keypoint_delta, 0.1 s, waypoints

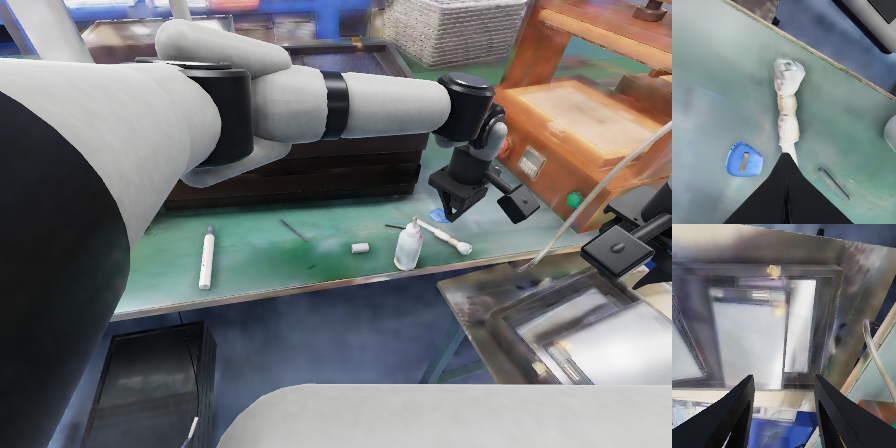R 366 339 250, 9 100 3, -42 1 91, 38. L 201 401 410, -1 100 0, -78 0 -63, 0. Base. Camera 455, 0 72 70, 100 0 0

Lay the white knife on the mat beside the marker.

R500500500501500497496500504 L499498501481501483521501517 B500500500
